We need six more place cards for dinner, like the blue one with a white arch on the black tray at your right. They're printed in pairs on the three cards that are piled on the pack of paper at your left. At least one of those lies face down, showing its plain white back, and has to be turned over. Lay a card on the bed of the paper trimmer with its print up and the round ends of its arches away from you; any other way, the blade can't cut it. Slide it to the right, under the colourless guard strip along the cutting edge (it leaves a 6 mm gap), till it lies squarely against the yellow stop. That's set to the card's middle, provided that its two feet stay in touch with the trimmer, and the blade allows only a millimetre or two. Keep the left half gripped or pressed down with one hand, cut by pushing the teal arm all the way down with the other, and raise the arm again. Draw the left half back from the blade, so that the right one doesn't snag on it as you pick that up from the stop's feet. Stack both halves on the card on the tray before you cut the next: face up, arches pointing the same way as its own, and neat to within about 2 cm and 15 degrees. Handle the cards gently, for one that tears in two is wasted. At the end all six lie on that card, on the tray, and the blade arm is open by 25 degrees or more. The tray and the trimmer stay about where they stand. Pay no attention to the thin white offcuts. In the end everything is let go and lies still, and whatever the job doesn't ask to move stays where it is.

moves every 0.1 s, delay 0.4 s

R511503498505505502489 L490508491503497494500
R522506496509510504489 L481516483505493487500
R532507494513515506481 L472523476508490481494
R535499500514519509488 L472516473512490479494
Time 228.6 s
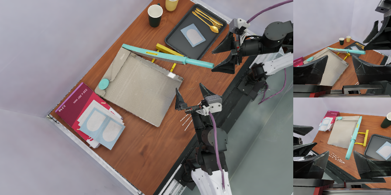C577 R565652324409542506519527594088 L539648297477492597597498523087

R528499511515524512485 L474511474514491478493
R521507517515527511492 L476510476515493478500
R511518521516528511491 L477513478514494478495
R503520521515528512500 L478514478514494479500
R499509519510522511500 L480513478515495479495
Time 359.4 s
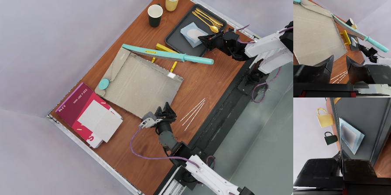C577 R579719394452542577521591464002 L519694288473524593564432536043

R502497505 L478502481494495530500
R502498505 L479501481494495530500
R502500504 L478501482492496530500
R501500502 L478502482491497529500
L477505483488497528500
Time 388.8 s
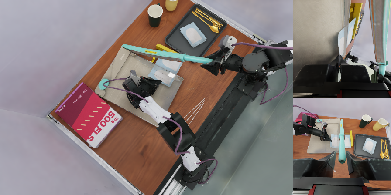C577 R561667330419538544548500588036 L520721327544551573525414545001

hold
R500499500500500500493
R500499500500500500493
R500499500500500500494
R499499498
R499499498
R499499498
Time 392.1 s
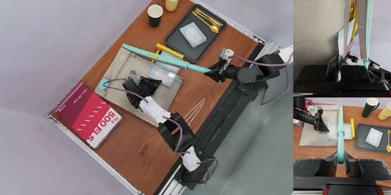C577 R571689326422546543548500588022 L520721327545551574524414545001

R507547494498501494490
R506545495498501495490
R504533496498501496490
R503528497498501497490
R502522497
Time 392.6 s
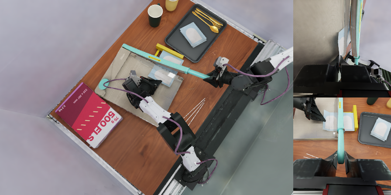C577 R574704324425551541548501588022 L520721327544551574524414545001

R502523497498501498490
R501521497
R501518498
R501515498499501498490
R501514498
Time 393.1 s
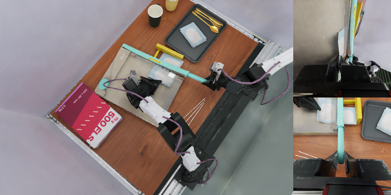C577 R576714324426554540548500588022 L520721327544551574524414545001

R501514498
R501514498
R501512498
R501508498
R500506498
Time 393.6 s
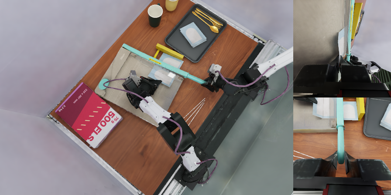C577 R576719323428556540549500587022 L520721327544551574524414545001

R500505498
R501505498
R500505498
R501505498
R500505498
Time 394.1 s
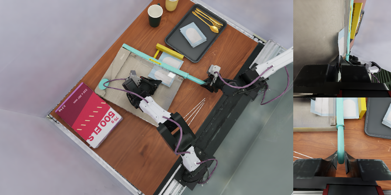C577 R576721323428556540549500587022 L520721327544551574524414545001

R501505498
R500505498
R500505498
R501505498
R500505498
R500505498
R499490499498500497490
R498475500496500494490
R497463500495500492490
R496451500495500491490
R494442502495500493490
R493441503495500494490
R491439504495500495490
R489437505495499496490
R489440506496500496490
R487441507496500496490
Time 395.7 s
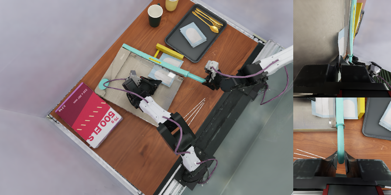C577 R576712324436568537549498587022 L520721327544551574524414545001

R485441507497500495490
R485443508497500496490
R483443509497500496490
R481444510497500497490
R481445510497499497490
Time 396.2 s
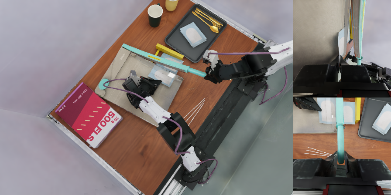C577 R572693326446578531548499587022 L520721327544551574524414545001

R479445511497499498490
R477446512498499498490
R477447512498500499490
R483460509
R489474506501500504490
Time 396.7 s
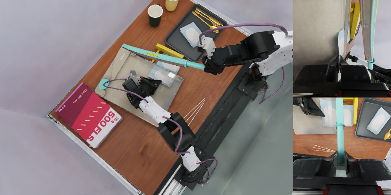C577 R567677329456586526549498587022 L520721327544551573524414545001

R493483503501500506519
R493484503502500507519
R493485503502500507517
R499491505503500503500
R503494505503500501500
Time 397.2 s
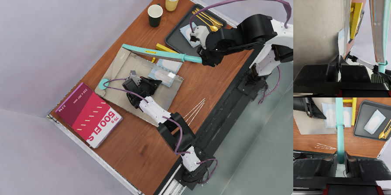C577 R562668331462590523549498587023 L520721327544551573524414545001

R504495505
R504497505503500499500
R515490498503503504500 L498500496
R527483492503505508500 L496500493
R537478485502507511500 L494500489
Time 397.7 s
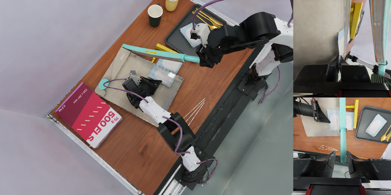C577 R559665330456587522548502588040 L520721327544551573524414545001

R530479489501507511500 L495499490
R523489494498511514500 L493498486
R519507498495515513500 L492498483
R512530499491518513500 L491498479
R504536500487518517500 L490497476
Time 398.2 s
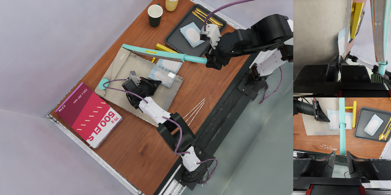C577 R566659327450583525548502588040 L519722326544552573524414546001

R495539502485519521500 L491497475
R490540503483519523500 L491497475
R486539502483519524500 L495497480
R485539504482520524500 L498497486
R485538504482520524496 L501496491
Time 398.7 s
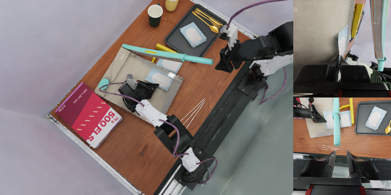C577 R576668326443577528560516578040 L515722320545550574523414545001

R485538505482520523500 L502496493
R484537507482519523495 L502496493
R482536508482519523500 L502496494
R479534510482519523500 L501496495
R476532511483519524500 L500497498
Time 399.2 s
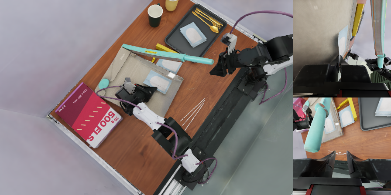C577 R577684327434570528568539562039 L513722317545550574523414544001

R472530513483519524500 L498498500
R469528515483519524500 L498499501
R465527517482519524500 L498499501
R463527518482518524500 L498500501
R472515513486513520500 L498500501
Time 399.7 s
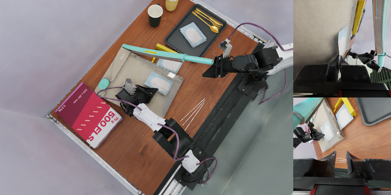C577 R573701330427561530568562539035 L514721315546551573523414545001

R474510512488512520500 L498500501
R476505511489511520500 L498500501
R479512512489511517500 L499499502
R489513511491509512500 L499499502
R491507510492508512500
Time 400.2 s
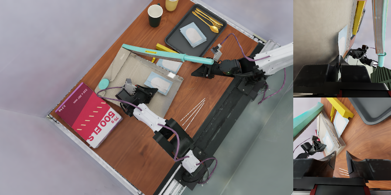C577 R563715335423553536560578515035 L514721315545551573524414545001

R492503509493507511500
R494508510493507509500
R498512510494506507500
R499510509495506506500
R500510508495505506500
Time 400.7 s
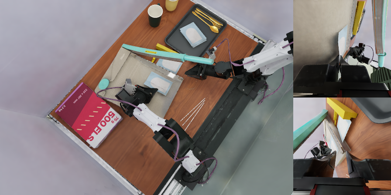C577 R555718338419543539547588501035 L514721315545551573524414545001

R500510508495505505500
R500511508495505505500
R502509508496504503500
R504506506497503502500
R505504505498502502500
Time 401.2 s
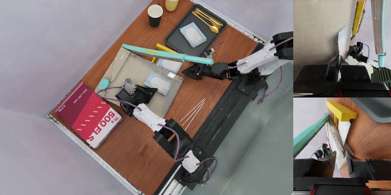C577 R552720339418540541542591494035 L514721315545551573524414545001

R505504505
R506505505
R507507505
R507508503
R505507501
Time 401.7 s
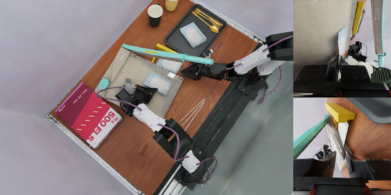C577 R551721340418539542539592491035 L514721315545551573524414545001

R502504499
hold
hold
hold
hold
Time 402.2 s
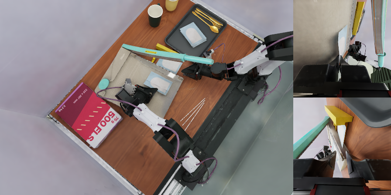C577 R552723341419539543539592490035 L514721315545551573524414545001

hold
R494506506
R488510511
R486511512
R480502510
R475490505501497505500
R475489504502497504500
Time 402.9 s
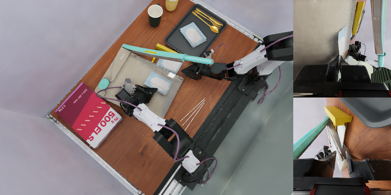C577 R553724342419540543539591489035 L514721315545551573524414545001

R480491502502498503500
R483492502502498502500
R483492502501498502500
R483493504501498502500
R482494504
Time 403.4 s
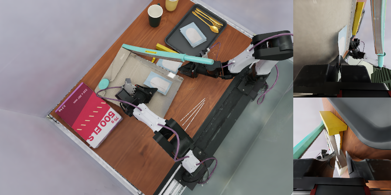C577 R549728347420542544540591487035 L514721315545551573524414545001

R484496503
R486495501502498501500
R489494500502498501500
R491494499
R491494499
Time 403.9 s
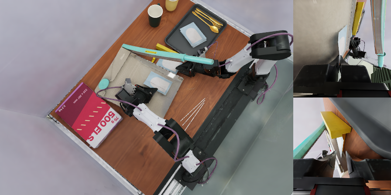C577 R546728348420541544539591487035 L514721315545551573524414545001

R491494499
R491494499
R492494499
R496497499
hold
R501502500
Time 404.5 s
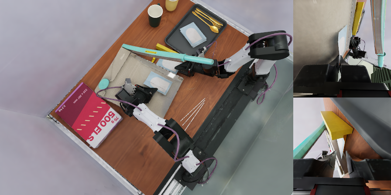C577 R544727349419540544538592488035 L514721315545551573524414545001

hold
hold
R500494501500500499482
R499487501500500499482
R498481502500500500478
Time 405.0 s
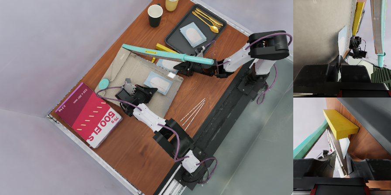C577 R542726348418539543538592490035 L514721315545551573524414545001

R496471503500500502489
R495473502500500503486
R497481501500500503494
R499490500
R501495500
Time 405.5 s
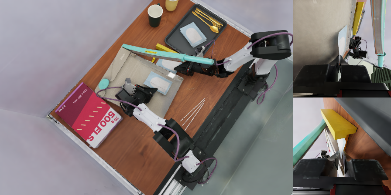C577 R543726348420542543541590489010 L514721315545551573524414545001

R501495500
R501495500
R509482496
R517469491
R520452490
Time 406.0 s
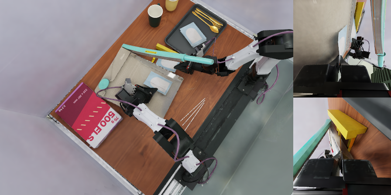C577 R541722349419540543539591490001 L514721315545551573524414545001

R521448492
R517473494500502496500
R511497497499502494500
R504511499499502494500
R502512500499502495500
R500506500
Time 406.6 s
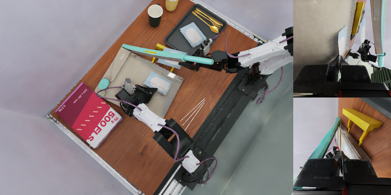C577 R545703347416535542534594490002 L514721315545551573524414545001

R498503500
R497500499
R497499499
R498499500
hold
